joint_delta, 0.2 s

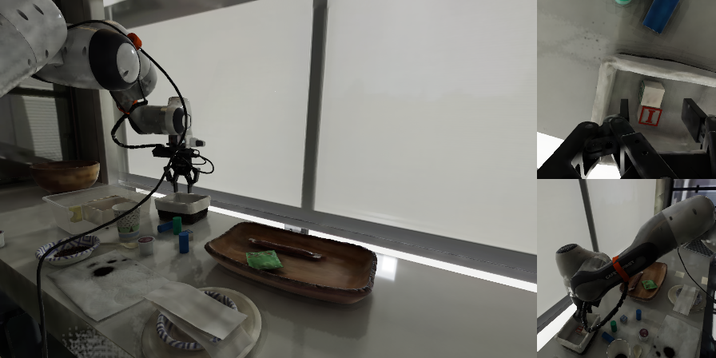R joints 21 51 6 -67 -5 120 4, 699 319 133, 1 2 -100, -38 93 1, 52. Camera 1 -468 407, 85 49 -21, 50 -86 3

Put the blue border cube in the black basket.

R457405524332479562353501
